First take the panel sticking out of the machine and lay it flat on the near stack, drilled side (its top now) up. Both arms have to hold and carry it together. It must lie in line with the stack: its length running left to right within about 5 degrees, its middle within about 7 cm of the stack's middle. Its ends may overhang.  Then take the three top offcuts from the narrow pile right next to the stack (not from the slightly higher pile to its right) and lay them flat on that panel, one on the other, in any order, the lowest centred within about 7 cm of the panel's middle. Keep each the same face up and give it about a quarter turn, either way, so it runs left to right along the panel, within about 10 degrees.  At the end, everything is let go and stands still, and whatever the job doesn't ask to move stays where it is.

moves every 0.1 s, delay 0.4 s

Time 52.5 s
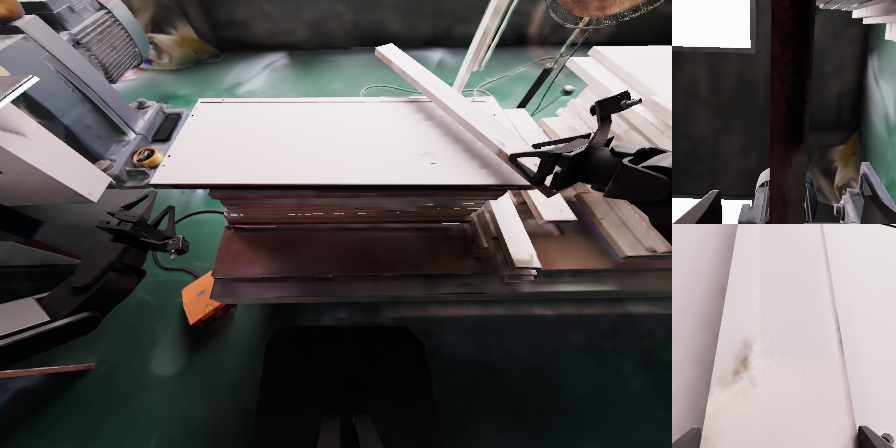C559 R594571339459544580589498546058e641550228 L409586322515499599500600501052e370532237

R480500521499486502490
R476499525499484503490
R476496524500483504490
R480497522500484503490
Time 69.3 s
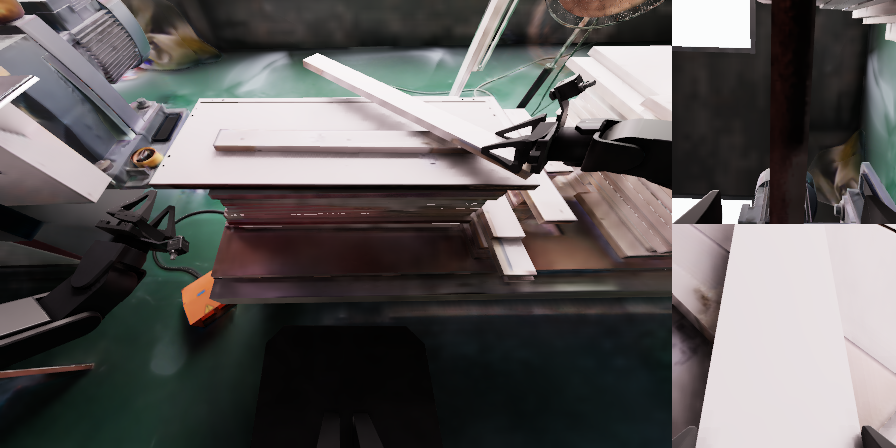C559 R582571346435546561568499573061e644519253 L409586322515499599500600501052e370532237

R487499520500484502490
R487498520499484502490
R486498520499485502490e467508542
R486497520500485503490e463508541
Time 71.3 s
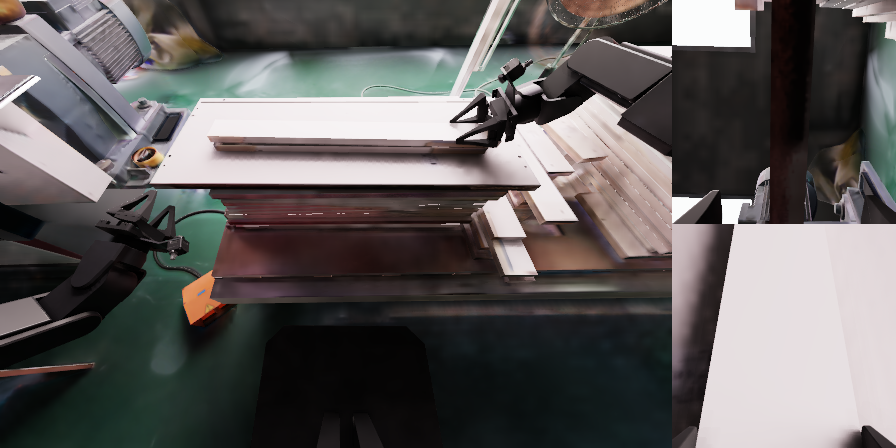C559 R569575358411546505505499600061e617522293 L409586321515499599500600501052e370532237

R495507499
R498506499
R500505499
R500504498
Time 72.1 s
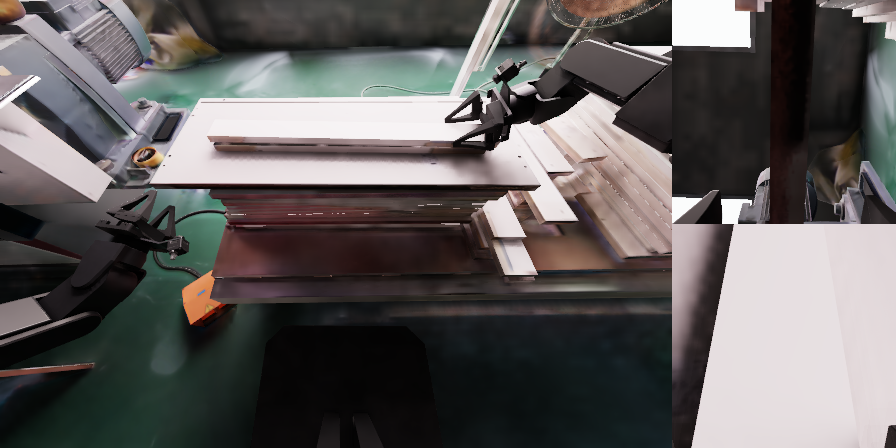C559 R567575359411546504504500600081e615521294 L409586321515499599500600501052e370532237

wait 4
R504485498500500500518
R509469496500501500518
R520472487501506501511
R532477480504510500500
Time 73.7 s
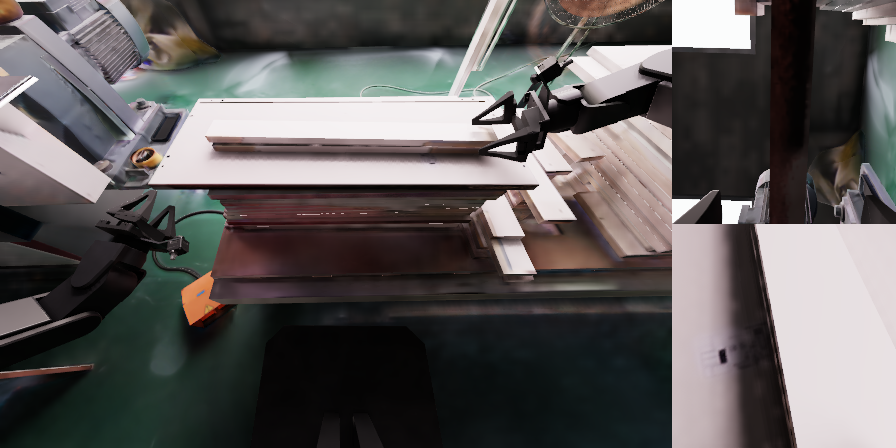C559 R577568346413546517520501598098e633516275 L409586321515499599500600501052e370532237

R525498460499508500500
R522499471499507500500
R518498474500507500500
R518498471500508501500
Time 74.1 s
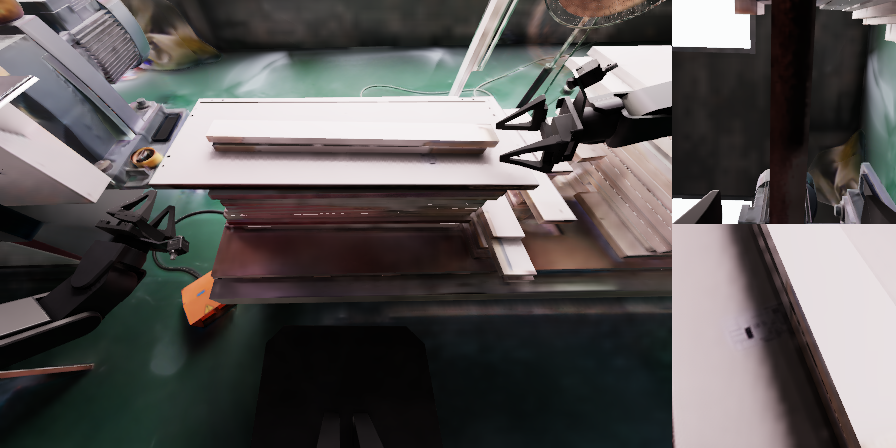C559 R584567339416547527531500595098e640513263 L409586321515499599500600501052e370532237

R525498461499509500500
R521498472500507500500
R517500474500507500500
R518504473500509500500
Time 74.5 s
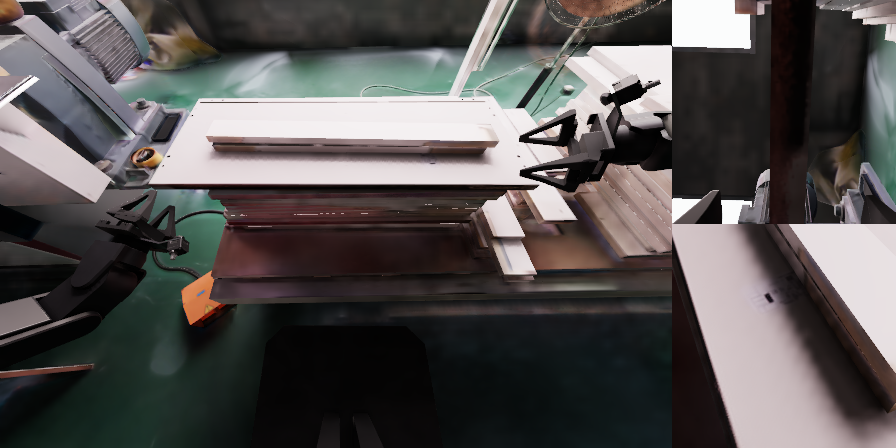C559 R591567329419547536540500591098e645511249 L409586321515499599500600501052e370532237

R524507464499510499500
R526512467499513499500
R522517470500513499500
R513516474498508499500
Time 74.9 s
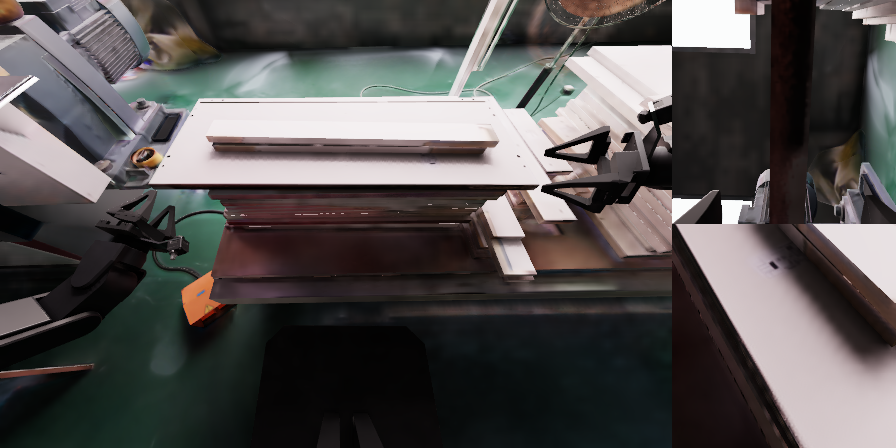C559 R598568320424547544550501586098e648507237 L409586321515499599500600501052e370532237

R510517479498509499500
R512519486501513499500
R509525482498514499500
R508524485498515500500
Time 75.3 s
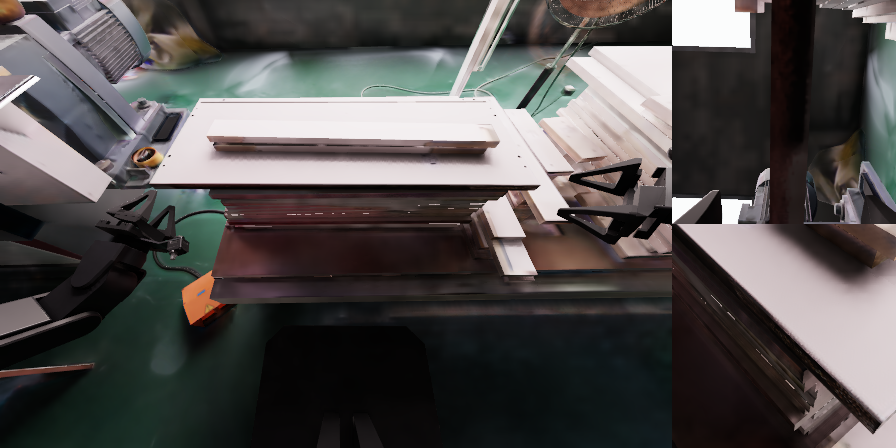C559 R607574310432547556565501576098e649504226 L409586322515499599500600501052e370532237

R503517490500514501500
R502517491499514500500
R499514492499513501500
R497513493499513501500
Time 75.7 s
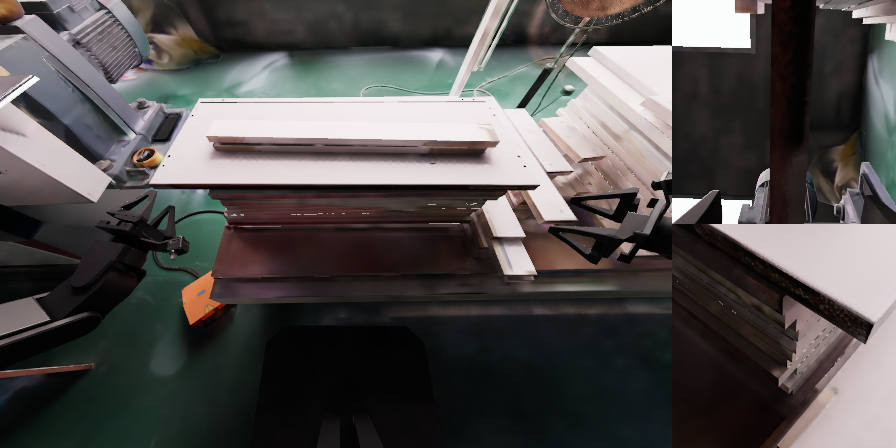C559 R611584307445549568578500563098e649503224 L409586322515499599500600501052e370532237

R495513495499513501500
R491512496499512502500
R492512496500513502500
R493511496500512501500
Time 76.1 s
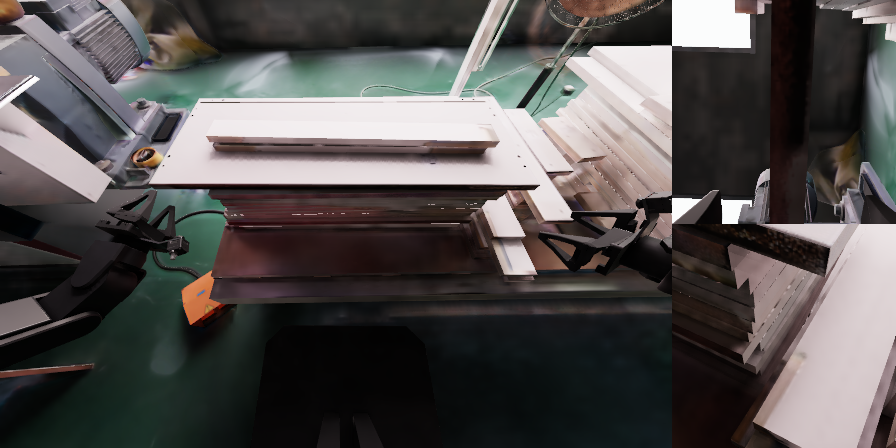C559 R616592305466550580592498540098e649505226 L409586322515499599500600501052e370532237

R491507496499506501500
R492503498500505502500
R499503499501508501500
R497506497500507501500
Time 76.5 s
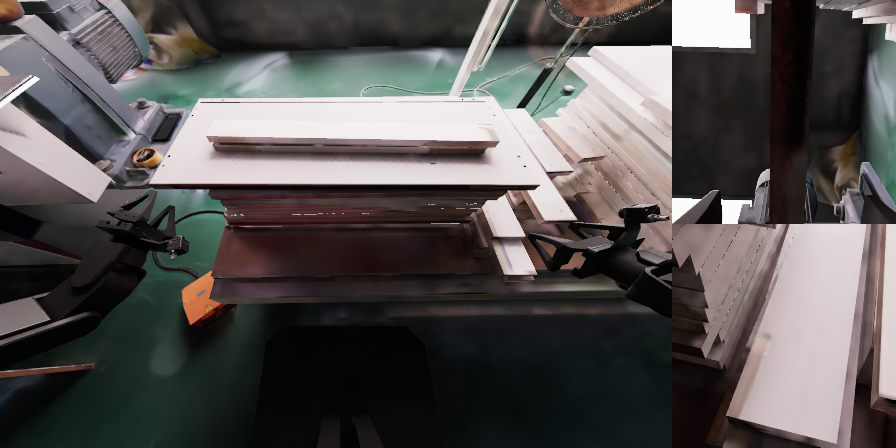C559 R616598305484550585598498520098e649508231 L409586322515499599500600501052e370532237

R493504498500504501500
R495503499500505501500
R498503498500507501500
R496504498501506501500
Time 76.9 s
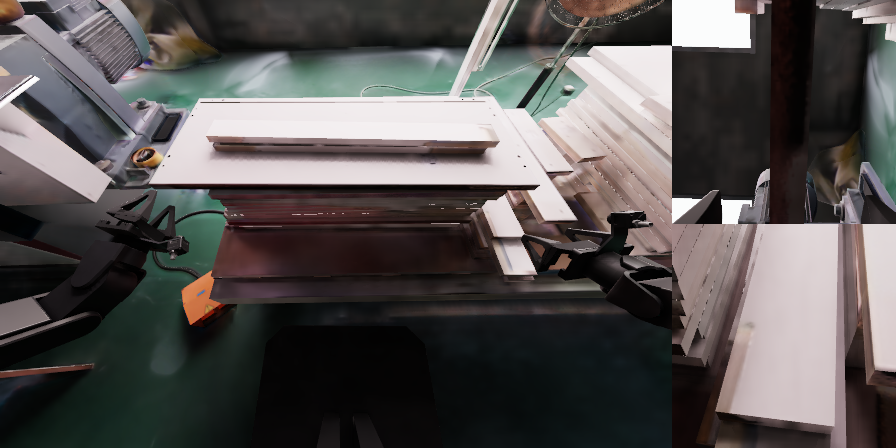C559 R616600305491550586599499511098e649511234 L409586322515499599500600501052e370532237

R495502498501504501500
R495500499
R497497499
R499497499e501500494
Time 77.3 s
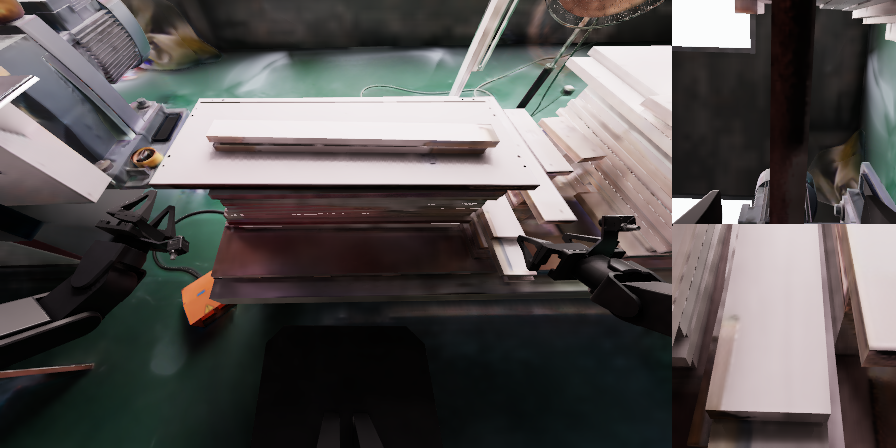C559 R616603305500550586600499501098e648513238 L409586322515499599500600501052e370531237

R499497499
R500495501
R501493503
R501494503
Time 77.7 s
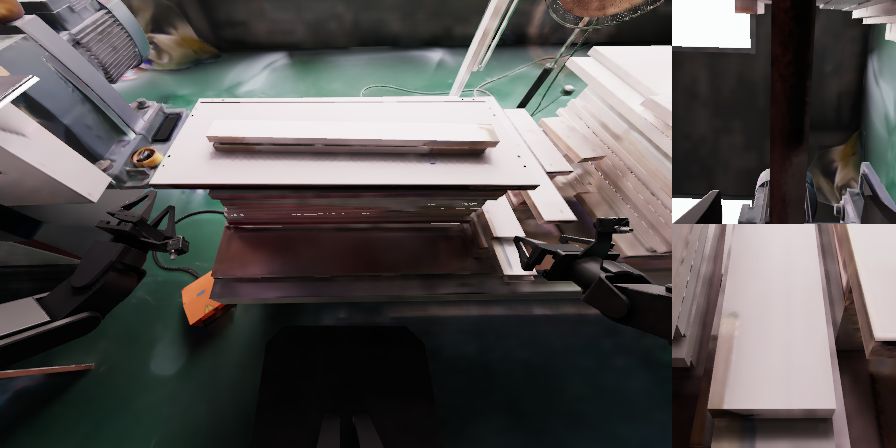C559 R615605304501551586600500499098e648515239 L409586322515499599500600501052e370531237

R502496502
R503498500
R503498500
R503500498
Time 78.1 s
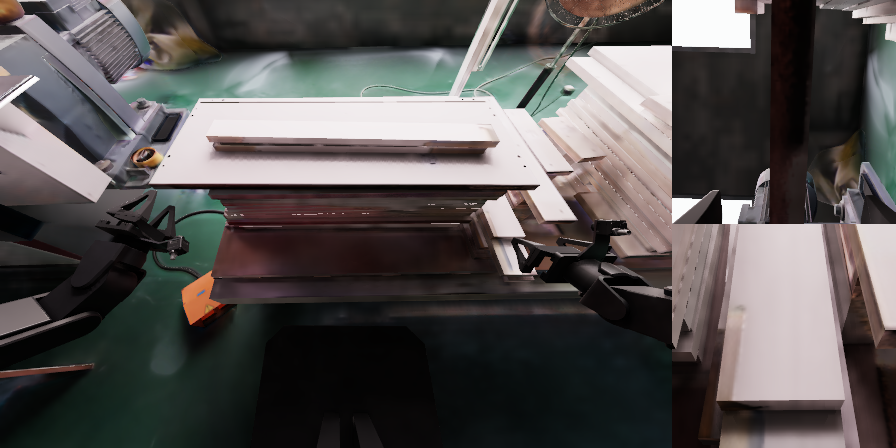C559 R614604304500551586600500499098e648516239 L409586322515499599500600501052e370531237

R502502497
R501502498
hold
hold
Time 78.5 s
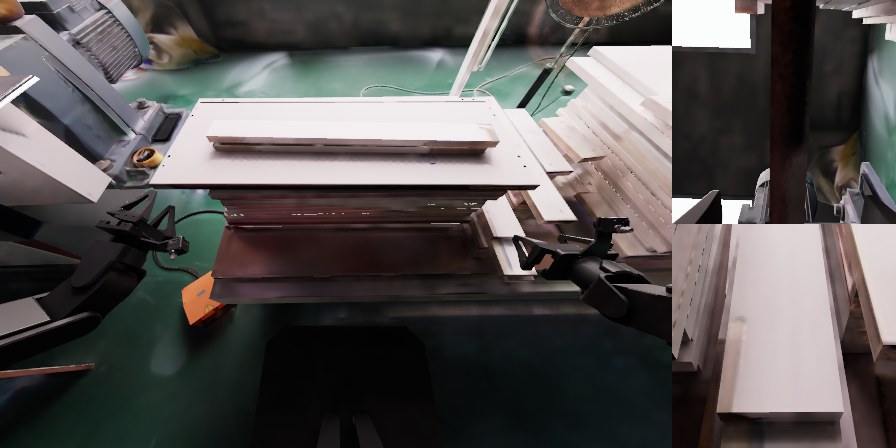C559 R614603304501550587600500499098e648515238 L409586322515499599500600501052e370531237

hold
R500511507
R499523515
R497533522
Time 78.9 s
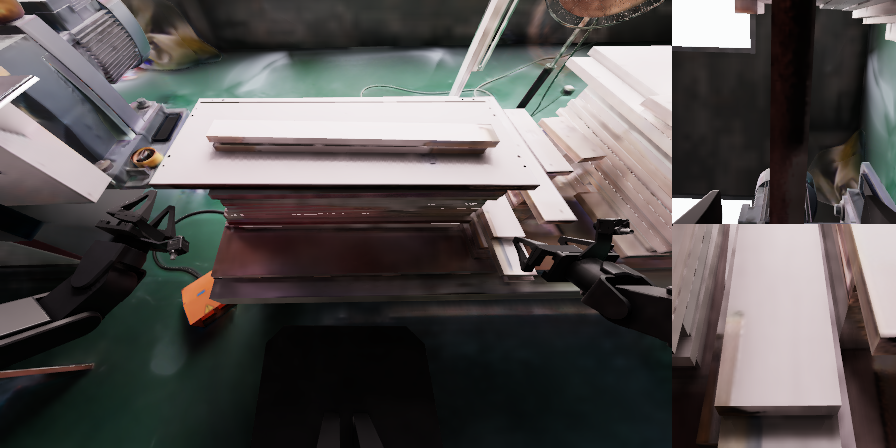C559 R615604304501550587600500499098e648516239 L409586322515499599500600501052e370531237

R494537524
R498527519
R501520518
R499514520
R497512524
